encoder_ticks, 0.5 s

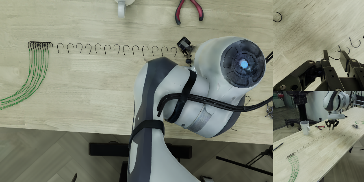R joints -3 48 -12 -100 17 147 18, 632 -154 40, 0 2 -100, 68 73 1, 28. Camera 645 -10 751, -15 2 -99, 1 -100 -2
2017,2599,1916,913,2240,3721,2255,28

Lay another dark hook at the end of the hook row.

2064,2662,1858,981,2308,3697,2524,0
